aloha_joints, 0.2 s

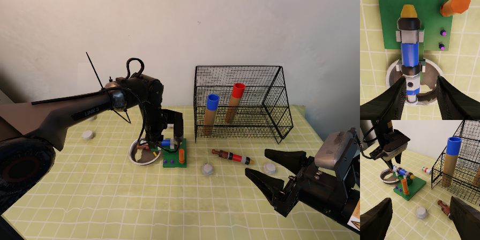R joints 38 28 -17 -11 13 12, 180 -148 238, 72 59 -37, 63 -78 -3, 69. L joints -32 109 -85 1 67 59, 335 112 121, 7 3 -100, -100 0 -7, 34. Camera 20 22 548, 69 2 -73, 1 -100 -2
[-0.557, 1.894, -1.477, 0.014, 1.169, 1.029, 0.34, 0.656, 0.493, -0.302, -0.188, 0.224, 0.201, 0.69]

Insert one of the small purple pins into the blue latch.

[-0.560, 1.826, -1.305, -0.199, 0.993, 1.156, 0.28, 0.656, 0.493, -0.302, -0.188, 0.224, 0.201, 0.70]
